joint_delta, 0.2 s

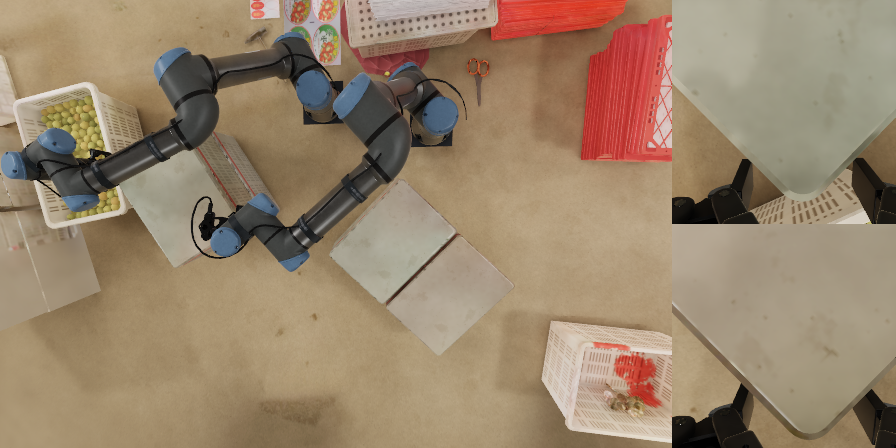R joints -319 -118 -64 -80 79 52, -487 356 446, -1 24 -97, 100 1 0, 68. L joints -332 -134 -32 -115 99 -140, -415 822 445, 1 -24 -97, -100 -1 -1, 68. Camera -242 -56 1617, -15 8 -99, 21 -97 -11

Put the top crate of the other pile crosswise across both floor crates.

R498501498500499499493 L500500500500500500493
